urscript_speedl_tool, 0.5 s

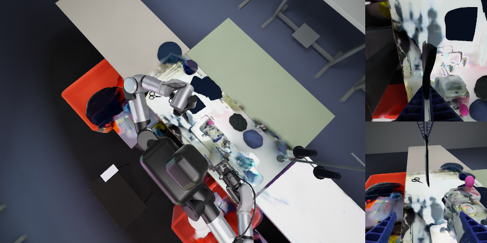R 182 1018 -36, -57 15 81, 82 1 57, 87. L 6 959 211, 0 100 1, 76 0 65, 9. Camera 1334, 0 99 15, 100 0 0

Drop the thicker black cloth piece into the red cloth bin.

speedl(in_tool([0.042, 0.029, 0.214, 0.14, 0.09, -0.03]), a=5) # right
rq_move(38) # right
speedl(in_tool([0.002, -0.004, -0.043, 0.01, 0.00, -0.01]), a=5) # left
rq_move(255) # left
